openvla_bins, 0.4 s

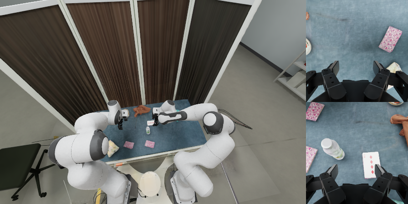R 2 200 1194, -45 60 67, -4 -76 65, 75. L -296 218 1114, 1 65 76, 15 75 -64, 70. Camera 1151, -1 -65 -76

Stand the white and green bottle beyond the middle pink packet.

128 124 129 128 134 123 226 128 128 128 128 128 128 211
